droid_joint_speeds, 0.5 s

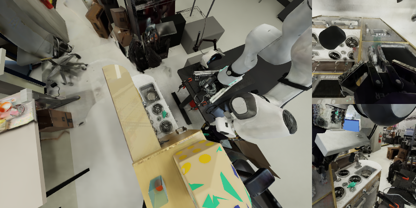R joints 12 13 21 -130 -39 157 60, 509 331 405, 36 4 -93, -11 99 0, 20. Camera 761 194 986, -9 -26 -96, -93 36 -1

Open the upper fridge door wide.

[0.21, -0.12, 0.00, -0.09, -0.06, -0.23, 0.71, 1.00]
